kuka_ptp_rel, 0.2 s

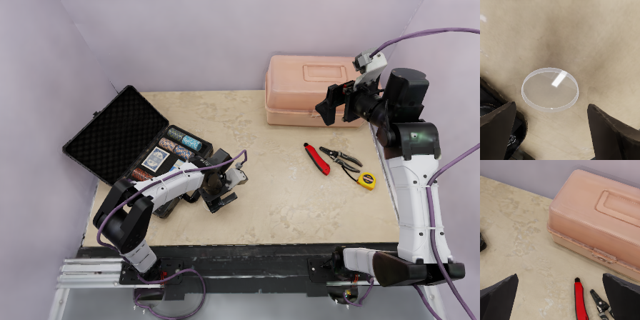R joints 0 77 98 -44 -23 -9, 374 -240 394, 85 39 -37, 42 -91 -1, 90. L joints -39 100 63 -46 2 20, 234 117 32, 7 -13 -99, -87 -50 1, 76. Camera -83 7 925, 47 0 -88, -1 -100 -1

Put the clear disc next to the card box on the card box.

L: PTP_REL {A1 0.07, A2 0.47, A3 -0.65, A4 1.18, A5 0.00, A6 0.07}
L: GRIP(76.1)
